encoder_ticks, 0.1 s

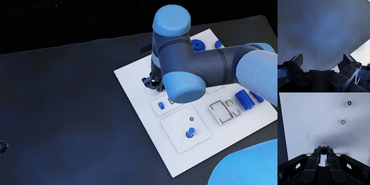R joints -183 -76 121 -135 -90 -19, 486 -145 50, 0 0 -100, 26 -96 0, 12. L joints -205 -116 115 -89 -91 19, 334 241 304, -1 -1 -100, -68 -73 1, 85. Camera 148 -1 748, 43 -9 -90, -21 -98 0
-39,1189,3428,507,1022,1837,12,-280,733,3359,1031,1016,2260,85

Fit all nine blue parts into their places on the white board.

-32,1185,3416,526,1010,1844,0,-280,733,3359,1031,1016,2260,85
